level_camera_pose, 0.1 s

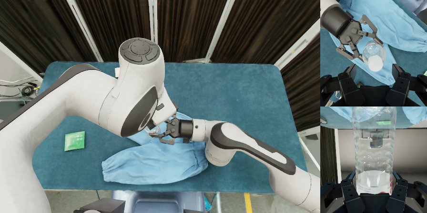R -28 688 183, -100 1 9, -9 0 -100, 59. L -36 566 190, -1 100 -2, -81 -2 -59, 66. Camera 868, 0 93 37, 100 0 0
R493672296400501509491500400059 L491641297499600498419498441066

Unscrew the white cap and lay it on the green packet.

R493671296400500509491500400019 L492642297500600500419500441066
